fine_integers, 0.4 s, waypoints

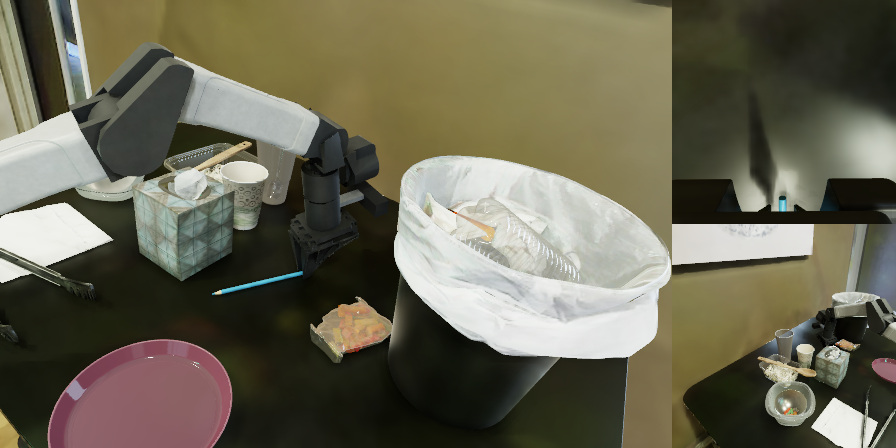R 509 -143 13, 20 -7 -98, -37 -93 -1, 19. Camera 55 -490 474, 71 46 -53, 62 -77 15
50935,-14322,1306,30362,-5865,3235,1936

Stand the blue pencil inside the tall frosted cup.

50928,-14357,1408,30361,-5870,3235,0
